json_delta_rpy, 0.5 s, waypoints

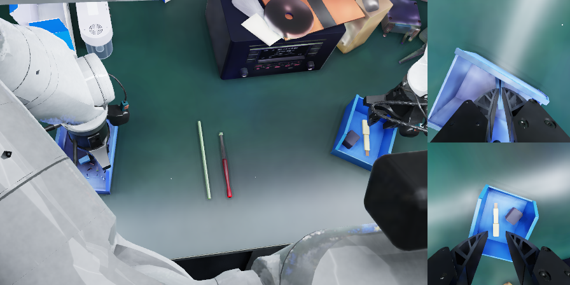R 352 -335 73, 0 0 -100, 24 97 0, 34. L 349 285 31, -1 0 -100, -93 -38 1, 12. Camera 22 194 843, 37 -18 -91, -14 -98 13

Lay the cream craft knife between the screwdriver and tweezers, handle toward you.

{"right": {"position": {"x": 0.2, "y": -3.0, "z": -53.0}, "rotation": {"roll": -0.2, "pitch": 0.0, "yaw": 0.2}}, "left": {"position": {"x": -3.9, "y": -25.9, "z": 57.3}, "rotation": {"roll": -0.1, "pitch": 0.1, "yaw": -7.7}, "grip": 0.00}}
